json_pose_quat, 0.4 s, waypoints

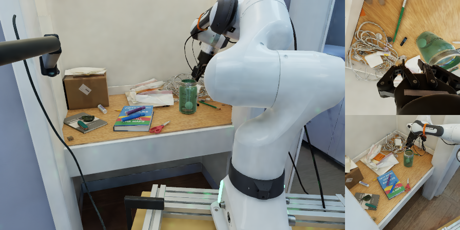R 811 151 146, 11 38 -92, -92 39 5, 49. Camera -465 144 482, 92 9 -39, 10 -99 0
{"arm": {"position": [0.811, 0.151, 0.146], "rotation": [0.150, -0.537, 0.820, 0.131], "gripper": 0.049}}

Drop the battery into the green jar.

{"arm": {"position": [0.822, 0.141, 0.089], "rotation": [0.162, -0.531, 0.819, 0.146], "gripper": 0.048}}
